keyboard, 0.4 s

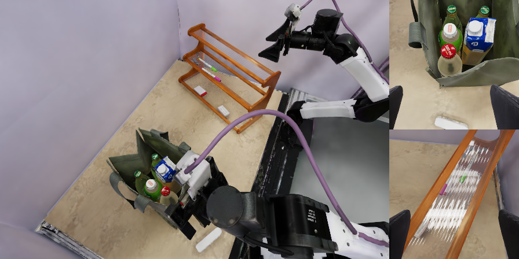R 274 476 719, -88 17 45, 43 -11 89, 90. L -21 483 143, -71 48 52, 59 -1 81, 90. Camera 874, 0 83 56, 100 0 0

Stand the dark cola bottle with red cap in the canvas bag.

esc
